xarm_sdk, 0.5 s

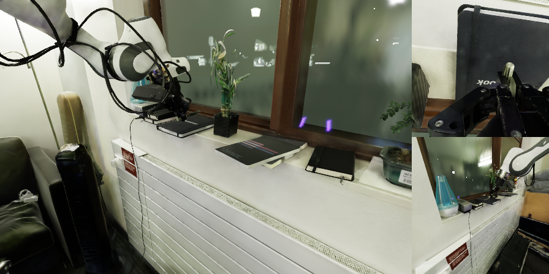R 713 111 52, 45 8 -89, -14 99 2, 9. Camera 191 -484 264, 69 63 -35, 67 -74 -2
arm.set_servo_cartesian([713.2, 111.0, 52.5, 178.8, 27.3, -172.3])
arm.set_gripper_position(91)

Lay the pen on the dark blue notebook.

arm.set_servo_cartesian([717.2, 108.5, 34.7, 179.9, 26.8, -173.3])
arm.set_gripper_position(4)
